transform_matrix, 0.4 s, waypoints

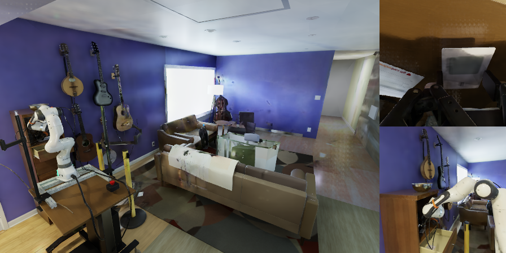R 665 -5 250, 48 17 -86, -33 95 0, 54. Camera -2014 610 1016, 56 -78 -28, -81 -58 0
matrix: -0.817 -0.325 0.477 0.665 -0.279 0.946 0.167 -0.005 -0.505 0.003 -0.863 0.250; gripper: 0.054

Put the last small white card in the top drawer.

matrix: -0.892 -0.115 0.436 0.516 -0.102 0.993 0.055 -0.041 -0.440 0.004 -0.898 0.263
